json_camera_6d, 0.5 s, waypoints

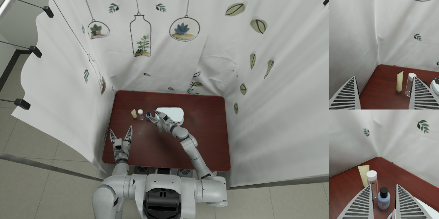R -86 38 1306, -60 -36 72, 73 -61 30, 51. L -282 127 1173, -18 -69 70, 98 -16 10, 119. Camera 1365, 2 -43 -90
{"right": {"position": [-0.086, 0.038, 1.306], "rotation": [-0.326, -0.707, -0.628, 0.733, -0.608, 0.304], "gripper": 0.051}, "left": {"position": [-0.282, 0.127, 1.173], "rotation": [-0.047, -0.710, -0.703, 0.983, -0.159, 0.095], "gripper": 0.119}}

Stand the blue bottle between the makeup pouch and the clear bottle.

{"done": true}
